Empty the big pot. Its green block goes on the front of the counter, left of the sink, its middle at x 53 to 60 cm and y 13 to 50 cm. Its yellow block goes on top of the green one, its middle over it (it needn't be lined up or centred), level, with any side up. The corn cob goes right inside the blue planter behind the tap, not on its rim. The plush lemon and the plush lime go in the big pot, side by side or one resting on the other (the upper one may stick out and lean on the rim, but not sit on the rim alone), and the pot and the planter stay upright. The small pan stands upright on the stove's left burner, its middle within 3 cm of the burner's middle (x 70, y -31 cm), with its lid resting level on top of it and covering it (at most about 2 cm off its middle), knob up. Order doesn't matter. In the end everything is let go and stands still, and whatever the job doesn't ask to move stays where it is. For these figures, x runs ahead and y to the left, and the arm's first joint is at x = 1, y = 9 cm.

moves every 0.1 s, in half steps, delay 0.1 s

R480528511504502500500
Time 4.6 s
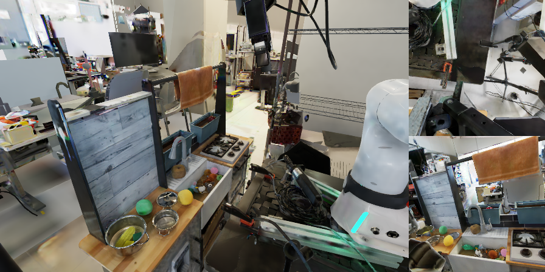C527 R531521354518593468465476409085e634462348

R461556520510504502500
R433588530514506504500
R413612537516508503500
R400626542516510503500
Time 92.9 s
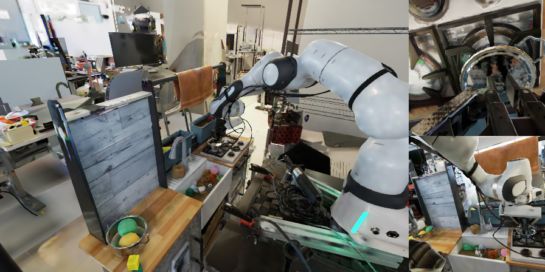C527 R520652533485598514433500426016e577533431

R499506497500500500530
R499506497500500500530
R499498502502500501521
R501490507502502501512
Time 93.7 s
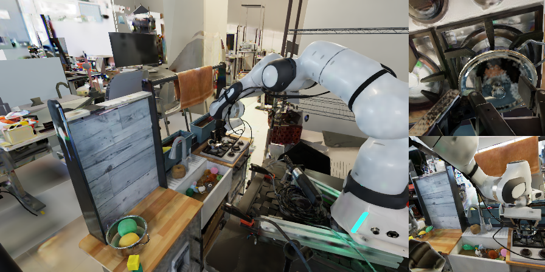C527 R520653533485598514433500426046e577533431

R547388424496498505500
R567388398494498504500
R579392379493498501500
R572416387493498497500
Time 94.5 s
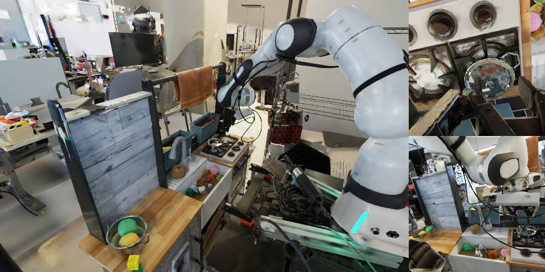C527 R531634523484598515432500426046e582506425

R514488462
R512488466
R509486469
R509488469
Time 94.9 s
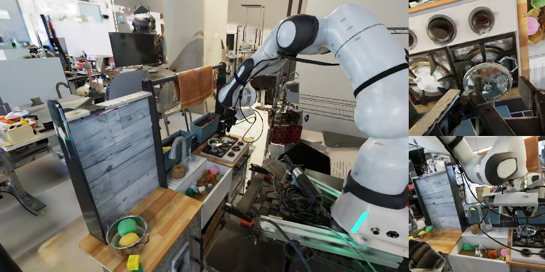C527 R532633521484598515432500426046e582503424

R508494471
R506502476
R503508484
R501510494
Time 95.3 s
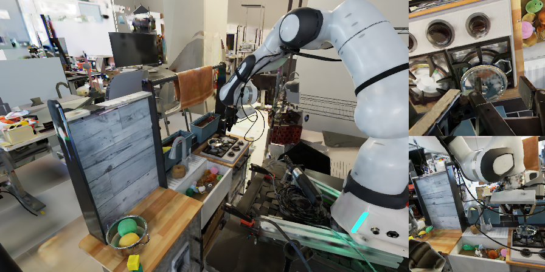C527 R533631518485598514433500426046e583500423

R499508502
R499504506
R499504508
R499502508
R499504508
R499504508
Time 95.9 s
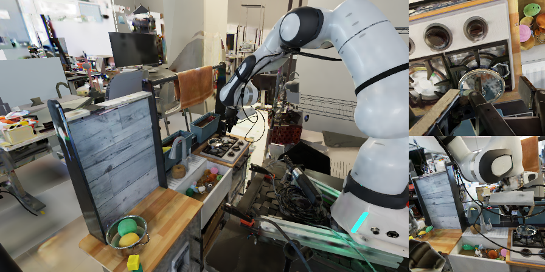C527 R533631516485598514433500426046e583500423

R499504508
R499504508
R499504508
R499504508
R498504506
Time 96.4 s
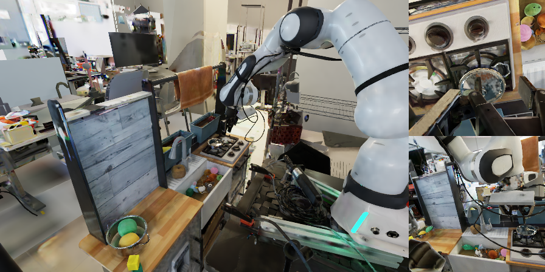C527 R533631517485598514433500426046e583500423

R497504503
hold
hold
hold
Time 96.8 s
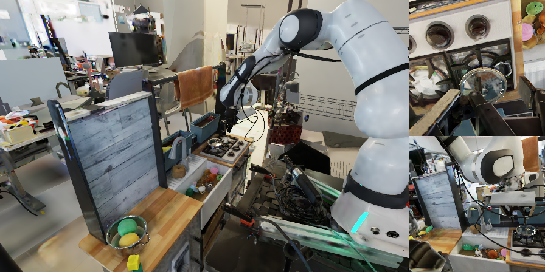C527 R533632518485598514433500426046e583501423

hold
hold
hold
hold
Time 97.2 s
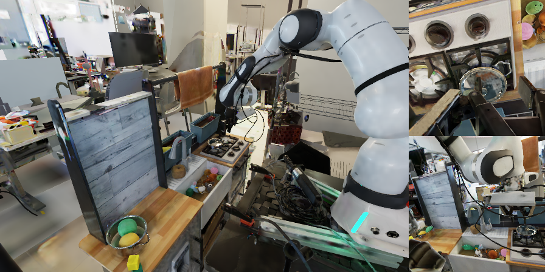C527 R533632518485598514433500426046e583501423

hold
hold
hold
hold
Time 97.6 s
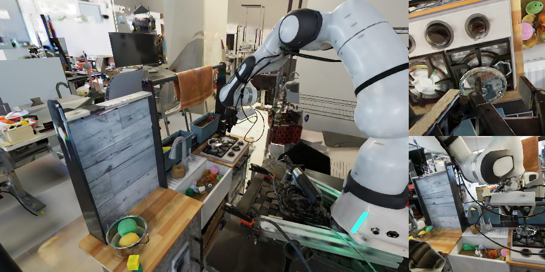C527 R533632518485598514433500425046e583501423

hold
hold
hold
hold
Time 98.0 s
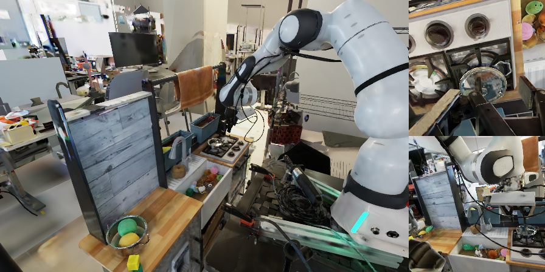C527 R533632518485598514433500426046e583501423

done
